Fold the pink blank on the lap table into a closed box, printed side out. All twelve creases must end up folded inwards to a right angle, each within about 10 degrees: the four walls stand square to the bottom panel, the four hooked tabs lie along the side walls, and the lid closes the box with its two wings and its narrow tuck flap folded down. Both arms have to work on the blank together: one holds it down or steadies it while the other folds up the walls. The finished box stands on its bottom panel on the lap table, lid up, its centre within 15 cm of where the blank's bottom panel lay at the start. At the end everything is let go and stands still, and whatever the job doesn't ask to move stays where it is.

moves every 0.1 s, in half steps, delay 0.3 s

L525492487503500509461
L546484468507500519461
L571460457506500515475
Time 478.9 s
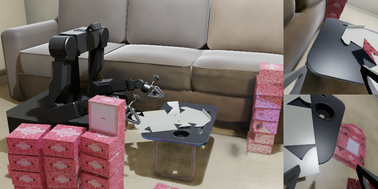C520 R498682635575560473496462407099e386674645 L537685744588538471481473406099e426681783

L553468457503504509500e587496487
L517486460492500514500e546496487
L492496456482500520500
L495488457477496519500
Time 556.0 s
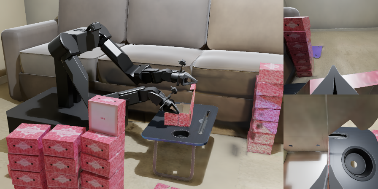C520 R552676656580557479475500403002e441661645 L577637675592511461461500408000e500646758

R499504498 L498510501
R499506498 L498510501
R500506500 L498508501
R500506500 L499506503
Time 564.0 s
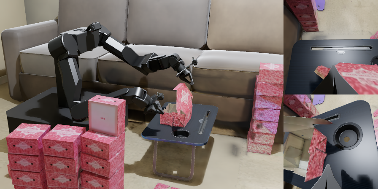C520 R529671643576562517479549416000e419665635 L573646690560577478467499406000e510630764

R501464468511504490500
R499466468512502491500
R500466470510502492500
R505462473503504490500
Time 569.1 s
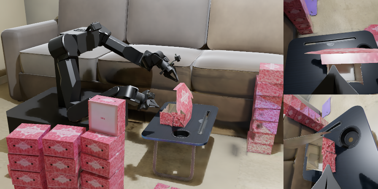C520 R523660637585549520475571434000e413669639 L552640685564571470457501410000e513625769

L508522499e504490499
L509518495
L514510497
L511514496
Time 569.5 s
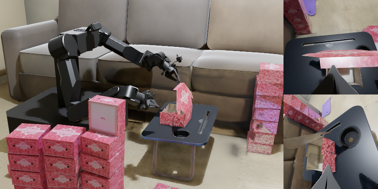C520 R523660637585549520475571434000e413669639 L553642684563571468456498410000e513625769

L511516496
L508516497
L504514499
L502508499
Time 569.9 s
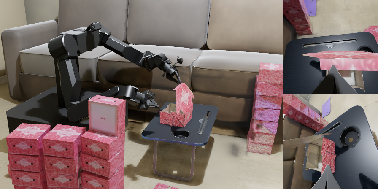C520 R523660637585549520475571434000e413669639 L555643684564571470457500410000e513624769

L502508499e504492499
L501510497
L502504499
hold
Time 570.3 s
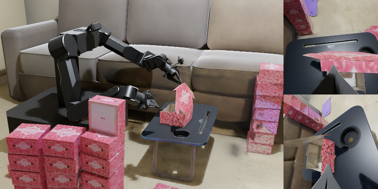C520 R523660637585549520475571434000e413669639 L556644684563571469457499410000e513624769

hold
hold
hold
hold
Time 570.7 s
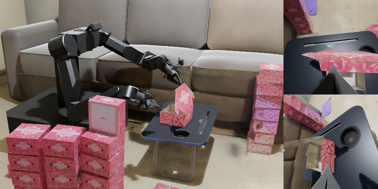C520 R523660637585549520475571434000e413669639 L556645684563572470457500410000e513624768

hold
L501504497
L503506497
L502506499
L497506499
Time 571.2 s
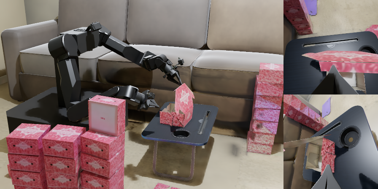C520 R523660637585549520475571434000e413669639 L556645684564571471457501409000e513624768

L497504497
L497504497
L497504497
L497504497
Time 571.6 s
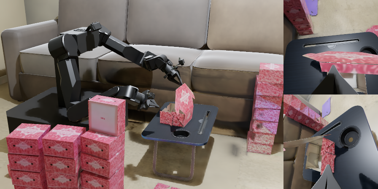C520 R523660637585549520475571434000e413669639 L557645684564571471458501409000e513624768

L497504499
L497504499
L497502499
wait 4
L498498501
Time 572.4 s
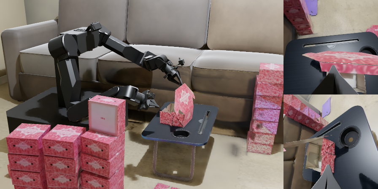C520 R523660637585549520475571434000e413669639 L557645684564571471458501409000e513624768

L496496501
L492490503
L489486506
L498466518
L508446527499502498500
L541444532500500500500
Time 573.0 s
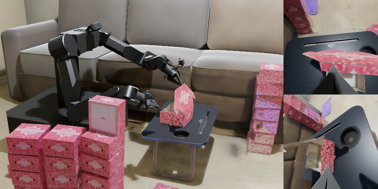C520 R523660637585549520475571434000e413669639 L556645684563572471458500409000e514623768

L569460530501498502500e517450524
L563476526e514460514
L563492522506492500500
L551512507506496504500
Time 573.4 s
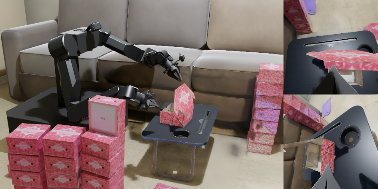C520 R523660637585549520475571434000e413669639 L557639686559574469455498411000e515619771

L551514505504494505500
L533504496502498506500
L523500498
L516504503
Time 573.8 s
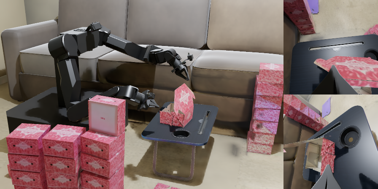C520 R523660637585549520475571434000e413669639 L568640689558577473457500410000e517615772

L508510504
L503512501
L500516500
L501522502
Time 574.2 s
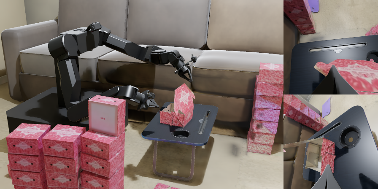C520 R523660637585549520475571434000e413669639 L572642688558577473458500409000e517614770

L499526503
L500520504
L499512503
L501506502
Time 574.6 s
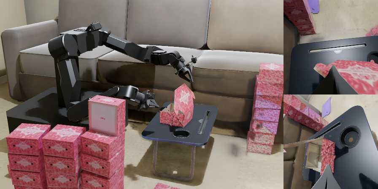C520 R523660637585549520475571434000e413669639 L572643688558577473458500409000e516615770

L501506502
L499508503
L498506501
L498504501
hold
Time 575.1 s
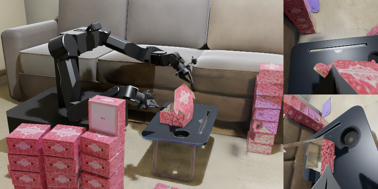C520 R523660637585549520475571434000e413669639 L572645688558577473458500409000e516616770

hold
L488506507
L477514513500504500500
L464520518
L463518526
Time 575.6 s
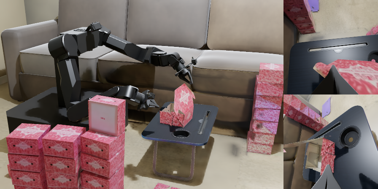C520 R523660637585549520475571434000e413669639 L572645688557577473458500409000e516617771

L478510521
L477512513504502499500
L477514513
L476520515504502500500
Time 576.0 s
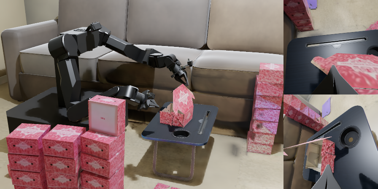C520 R523660637585549520475571434000e413669639 L566649690556577471456498410000e515620774

L484516514
L489512510
L489510510
L488514513
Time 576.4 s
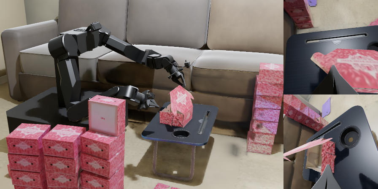C520 R523660637585549520475571434000e413669639 L562651692555579472457498410000e514622775

L488516513
L488514513
L490512512
L493508509
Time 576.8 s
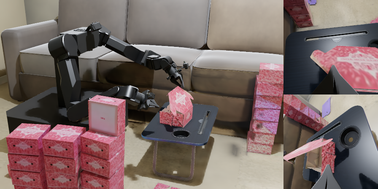C520 R523660637585549520475571434000e413669639 L560653693555579472457498410000e514623776

L497504510
L497506510
L500504511
L499506509
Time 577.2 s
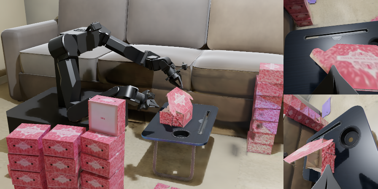C520 R523660637585549520475571434000e413669639 L559654693555579472456498410000e513624777

L500504511
L502504510
L503502509
L505502509
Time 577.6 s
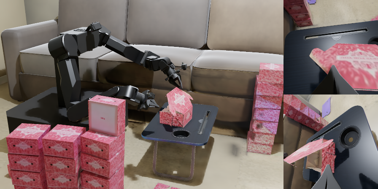C520 R523660637585549520475571434000e413669639 L558654693555578472456499410000e513624777

L505502507
L503502508
L502502506
L502502506
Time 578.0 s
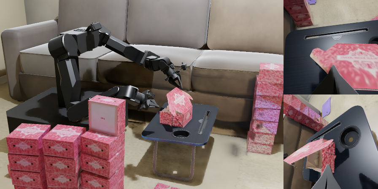C520 R523660637585549520475571434000e413669639 L558654693555578472456500410000e513624777

L501502504
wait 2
L504494500
L509488497
L505482490505502507500
L498474482507504514500
L497464469507504514500
L496452455507504512500
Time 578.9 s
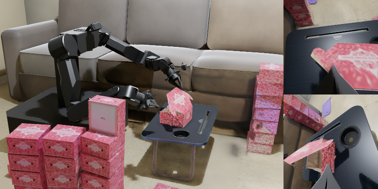C520 R523660637585549520475571434000e413669639 L557656694553581474456500410000e514623777

L476468428502506506500
L459484404498506501500e505470420
L454490410496508500500e504472428
L468486437497506497500
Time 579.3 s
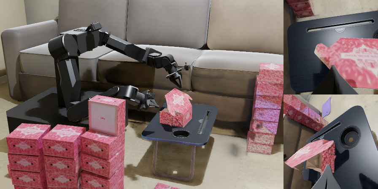C520 R523660637585549520475571434000e413669639 L558653695545587480456502410000e516618775

L475490454
L474506463496506495500
L476516470495506493500
L471528472491506486500
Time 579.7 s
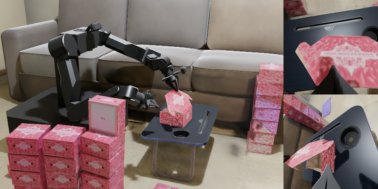C520 R523660637585549520475571434000e413669639 L551655686544588480456501410000e516617767

L470524471487508481500
L466520470486508486500e488534496
L478504476490506491500
L480500475495506498500
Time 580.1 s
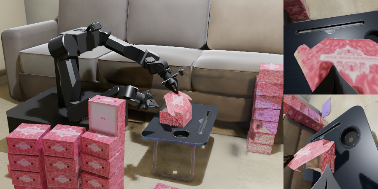C520 R523660637585549520475571434000e413669639 L550661684553581475455502411000e514622768

L483500472495504498500
L481508471496506500500
L483506470496506500500
L485504471
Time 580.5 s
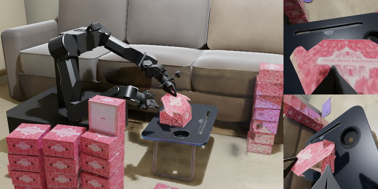C520 R523660637585549520475571434000e413669639 L550663685557577473455502411000e513626769

L488498473
L488492473
L490488472
L490488472
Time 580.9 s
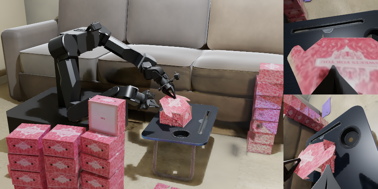C520 R523660637585549520475571434000e413669639 L549666685558577472455502411000e512628770

L490488472
L490488472
L492490479
L493490481
L498492488
L502492495
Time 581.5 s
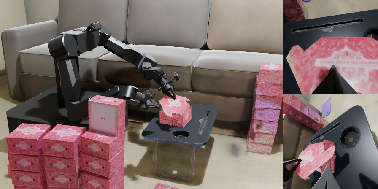C520 R523660637585549520475571434000e413669639 L548666685557577472454501411000e512628770

L504494499
hold
hold
L509502488503500509500
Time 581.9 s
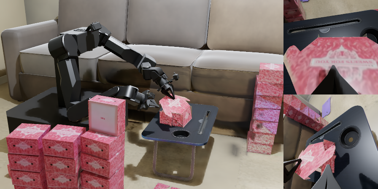C520 R523660637585549520475571434000e413669639 L547666683557577471453501412000e512628768

L517506481509502520500
L525504476508500516500
L533500479504496505500
L519510489504498505500
L511514494501498502500
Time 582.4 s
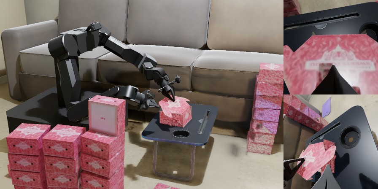C520 R523660637585549520475571434000e413669639 L548668680549582472452500413000e512627765

L511510496
L503510497
L499512498499500496500
L499516498495500493500
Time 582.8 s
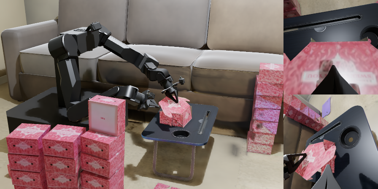C520 R523660637585549520475571434000e413669639 L552669677549583474453500412000e512626761

L494520500
L492522501497502499500
L497516499495502493500
L495516504
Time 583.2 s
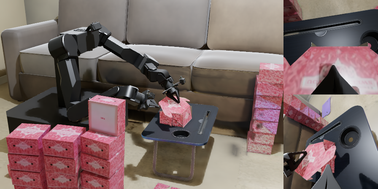C520 R523660637585549520475571434000e413669639 L553671677552581473453500412000e511627761

L491516505
L495508504
L498506505
L498506505
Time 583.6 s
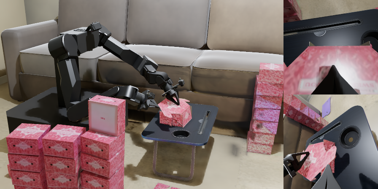C520 R523660637585549520475571434000e413669639 L553672676554579471453500412000e510629761

L497506503
L496506501
L496504501
hold
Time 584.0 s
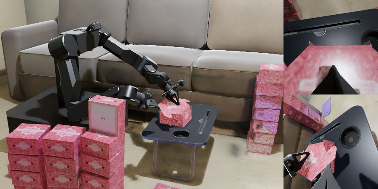C520 R523660637585549520475571434000e413669639 L553672676554579471453500412000e510630761

hold
hold
hold
hold
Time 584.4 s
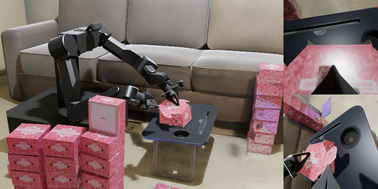C520 R523660637585549520475571434000e414669639 L553673676554579471453500412000e510630761

R514498503488496507500 L496492501
R525496506473494514500 L494482500
R538484505465490515500 L482470498
R540476494463492516500 L475462503
R534488483464494518500 L457462505495502487500
R534492489464494518500 L446460509488502474500
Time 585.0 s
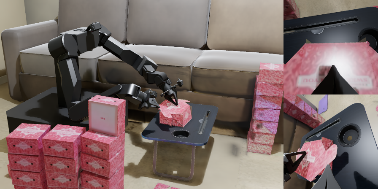C520 R526660641580557517473559424000e419666637 L550671676552580470453498412000e510630762

R520494484477498513500 L454480502492506484500
R522490485479496512500 L442500504493506488500
R525496482469496515500 L440492511490500478500
R524490483477498508500 L446498505493506488500
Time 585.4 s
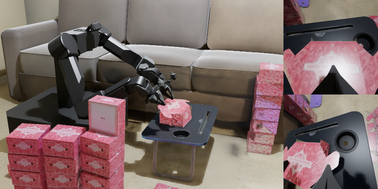C520 R532658643573568507472539412000e429659631 L541664677561571466452498412000e510631764

R522488484476498511500 L452510496494508489500e479536508
R524494485468496518500e545444471 L465506502490500478500e472548506
R541486489464494518500e560430472 L447522500489502481500
R543484478461496516500 L445520497488504479500
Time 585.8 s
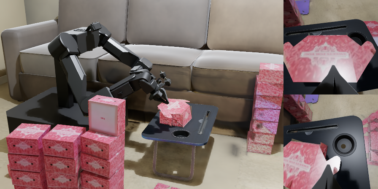C520 R535658643568574500473525407000e435653629 L534662678569561462453499412000e507636765

R551508483482508521500 L454518496491502482500
R562524494500518523500 L457518492492502484500
R561520510505516519500 L467512486493504486500e457550499
R561520510505516519500e575446541 L481524490e458546503
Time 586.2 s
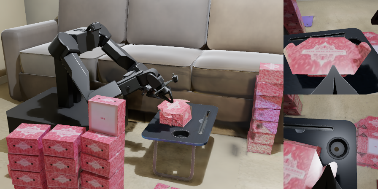C520 R543657642557581484473500404000e447643628 L527664680580544458454499411000e500647767

R561526497506520521500e575434543 L498534494
R556524490501520521500 L509524495
R537530497504512516500 L508516497
R520538497503508514500 L504512499
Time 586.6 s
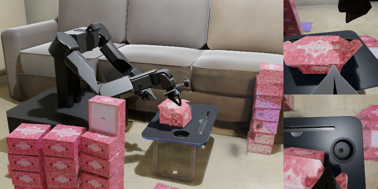C520 R555663646543589484463501407000e460635636 L522667678581536454452499413000e494654767

R508536486502508512500 L504508499
R510522488503506508500 L504506499e489510498
R512502491 L504506499e487512499
R509498495 L502508499
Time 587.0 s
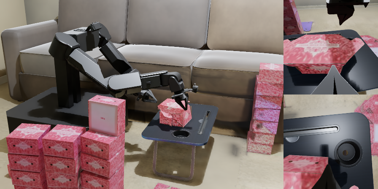C520 R560671648533593484458499409000e468629643 L522668677582536455452499412000e492656767

R507500495 L503504497
R505504496
R505508496e506488498
R503512497e506488498
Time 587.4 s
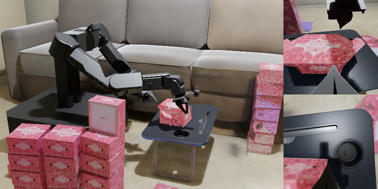C520 R561673647532593484457499410000e469629645 L522669677582537455453499412000e491657767

R501506487
R503498486
R504494488
R503492490
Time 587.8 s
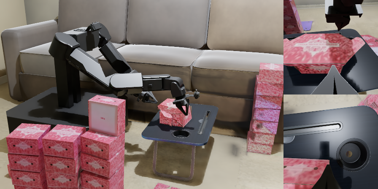C520 R561676648532593485457500410000e469628646 L523669677582537455452499412000e491657767

R503490490
R504490492
R505490492
R505490492
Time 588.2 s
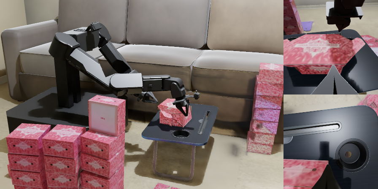C520 R561677648532593485457500410000e470628646 L523669677582537456453499412000e491657767

R504492492
R500498496
hold
hold
hold
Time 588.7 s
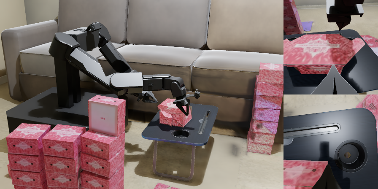C520 R561676647533593484457500410000e470627646 L523669677582537456453499412000e491657767

R499508498 L502508499
R498514501 L504514499
R495516504 L508516497
R493516509 L511512494
R493512509 L511506494
R491512510 L511506496
